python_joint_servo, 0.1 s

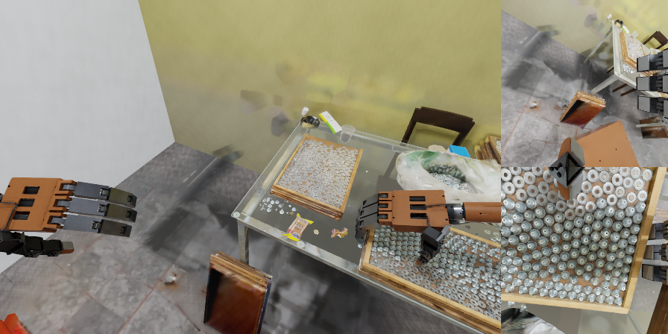R joints 122 -55 -80 -58 87 94 -94, 463 -477 61, -21 -48 -85, -94 -15 32, 114, tips -129 -30 147, -225 -160 109, -203 -194 107, -176 -221 96. L joints -112 -57 -115 56 -112 -131 -68, 438 440 179, 31 3 -95, 66 -73 19, 115, tips -132 40 142, -208 171 112, -183 202 110, -152 224 100. Torso joints 556. Base. Camera 85 2 736, 74 0 -67, -1 -100 0
right.servo_j([2.135, -0.956, -1.399, -1.004, 1.510, 1.638, -1.638])
right.gripper.move(0.114)
right.move_thumb(-0.129, -0.030, 0.147)
right.move_index(-0.225, -0.160, 0.109)
right.move_middle(-0.203, -0.194, 0.107)
right.move_ring(-0.176, -0.221, 0.096)
left.servo_j([-1.953, -0.993, -2.016, 0.977, -1.959, -2.291, -1.194])
left.gripper.move(0.115)
left.move_thumb(-0.132, 0.040, 0.142)
left.move_index(-0.208, 0.171, 0.112)
left.move_middle(-0.183, 0.202, 0.110)
left.move_ring(-0.152, 0.224, 0.100)
torso.move(0.556)
base.move(0.000, 0.000, 0.000)

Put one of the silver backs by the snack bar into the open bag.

right.servo_j([2.115, -0.957, -1.389, -1.026, 1.515, 1.634, -1.627])
right.move_thumb(-0.128, -0.030, 0.147)
right.move_index(-0.225, -0.161, 0.109)
right.move_middle(-0.202, -0.194, 0.107)
right.move_ring(-0.175, -0.220, 0.096)
left.servo_j([-1.947, -0.976, -1.990, 0.978, -1.988, -2.275, -1.192])
left.gripper.move(0.114)
left.move_thumb(-0.132, 0.039, 0.142)
left.move_index(-0.209, 0.172, 0.111)
left.move_middle(-0.184, 0.202, 0.110)
left.move_ring(-0.151, 0.224, 0.100)
base.move(0.000, 0.000, 0.001)
